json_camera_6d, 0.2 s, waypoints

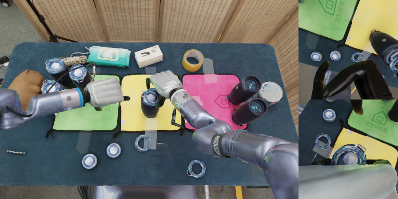R 16 -13 714, -42 49 76, -42 -85 31, 68, tips -10 88 128, -20 143 143, -27 81 91, -40 84 74, -56 80 64. L -129 13 683, 8 53 85, 93 -34 13, 86, tips 21 76 136, 32 148 144, 34 79 85, 49 83 74, 61 81 59. Camera 865, 0 -35 -94
{"right": {"position": [0.016, -0.013, 0.714], "rotation": [-0.804, 0.188, -0.564, -0.419, -0.852, 0.313], "gripper": 0.068, "thumb": [-0.010, 0.088, 0.128], "index": [-0.020, 0.143, 0.143], "middle": [-0.027, 0.081, 0.091], "ring": [-0.040, 0.084, 0.074], "little": [-0.056, 0.080, 0.064]}, "left": {"position": [-0.129, 0.013, 0.683], "rotation": [-0.355, -0.779, 0.518, 0.932, -0.339, 0.129], "gripper": 0.086, "thumb": [0.021, 0.076, 0.136], "index": [0.032, 0.148, 0.144], "middle": [0.034, 0.079, 0.085], "ring": [0.049, 0.083, 0.074], "little": [0.061, 0.081, 0.059]}}

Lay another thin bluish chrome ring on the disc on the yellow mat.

{"right": {"position": [0.007, -0.012, 0.720], "rotation": [-0.804, 0.191, -0.564, -0.422, -0.850, 0.314], "gripper": 0.055, "thumb": [-0.010, 0.087, 0.129], "index": [-0.020, 0.143, 0.143], "middle": [-0.027, 0.081, 0.091], "ring": [-0.040, 0.084, 0.074], "little": [-0.056, 0.080, 0.064]}, "left": {"position": [-0.129, 0.013, 0.683], "rotation": [-0.354, -0.779, 0.518, 0.932, -0.339, 0.128], "gripper": 0.093, "thumb": [0.021, 0.076, 0.136], "index": [0.033, 0.148, 0.144], "middle": [0.034, 0.079, 0.085], "ring": [0.049, 0.083, 0.074], "little": [0.061, 0.081, 0.059]}}
